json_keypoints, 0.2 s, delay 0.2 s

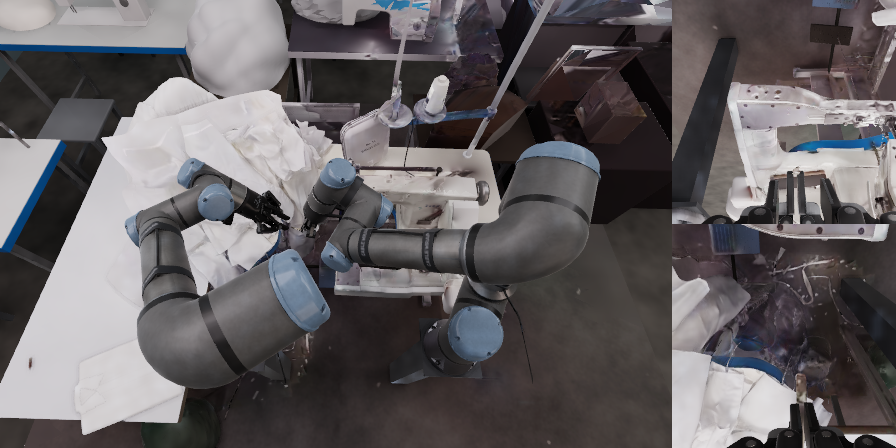R 319 130 242, 0 34 -94, -100 0 0, 6. L 320 188 278, 0 -64 -77, 100 0 0, 32. Camera -162 24 1166, 48 1 -88, 3 -100 0
{"right": {"points": [319.4, 89.3, 354.9, 332.2, 129.6, 241.8, 306.0, 129.6, 241.9]}, "left": {"points": [320.5, 265.0, 369.5, 345.9, 187.9, 277.5, 294.2, 188.0, 277.6]}}

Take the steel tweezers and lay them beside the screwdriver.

{"right": {"points": [319.5, 88.8, 355.0, 329.4, 129.3, 242.0, 308.9, 129.3, 242.1]}, "left": {"points": [320.0, 260.5, 364.0, 345.4, 183.2, 272.0, 293.2, 183.4, 272.2]}}
